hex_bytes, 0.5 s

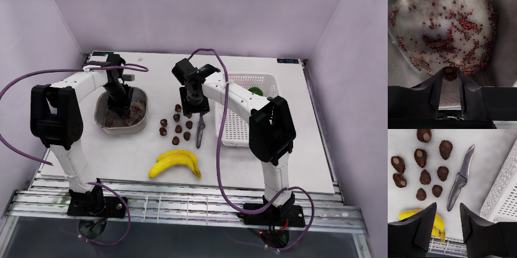R -5 706 500, -8 93 37, 98 1 19, 42. L -295 759 542, 2 98 18, 99 0 -10, 30. Camera 821, -1 85 52, 100 1 0

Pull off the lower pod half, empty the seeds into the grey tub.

7C48477127FA8108097DA80A7FC8058007F47EEAF4
